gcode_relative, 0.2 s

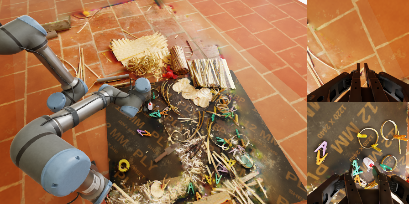R 498 -16 154, 8 19 -98, 42 88 21, 48. L -183 812 278, 0 0 -100, -86 50 0, 12. Camera 311 -507 1051, 23 47 -85, 89 -45 0

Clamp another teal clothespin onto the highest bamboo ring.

T1 G91 G1 X1.9 Y-1.4 Z-4.5 A0.2 B1.2 C0.5 S48.0
T2 G91 G1 X0.0 Y0.0 Z0.0 A0.0 B0.0 C0.0 S11.3
